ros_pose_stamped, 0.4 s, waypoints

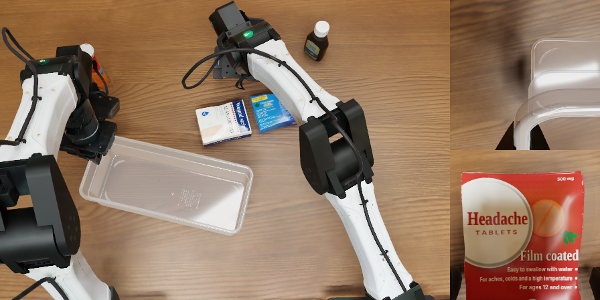R 534 -26 20, 37 -7 -93, -12 -99 3, 97. L 313 288 88, -19 4 -98, -27 -96 1, 9. Camera 28 37 923, 33 -1 -94, -3 -100 0
right_pose: {position: {x: 0.5338, y: -0.0259, z: 0.0203}, orientation: {x: 0.980, y: -0.059, z: 0.189, w: 0.024}}
right_gripper: {position: 0.0966}
left_pose: {position: {x: 0.3125, y: 0.2875, z: 0.0885}, orientation: {x: -0.986, y: 0.134, z: 0.097, w: 0.009}}
left_gripper: {position: 0.0087}

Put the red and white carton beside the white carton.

right_pose: {position: {x: 0.5462, y: -0.0249, z: 0.0179}, orientation: {x: 0.979, y: -0.060, z: 0.196, w: 0.016}}
right_gripper: {position: 0.0972}
left_pose: {position: {x: 0.3125, y: 0.2876, z: 0.0882}, orientation: {x: -0.986, y: 0.134, z: 0.097, w: 0.009}}
left_gripper: {position: 0.0000}
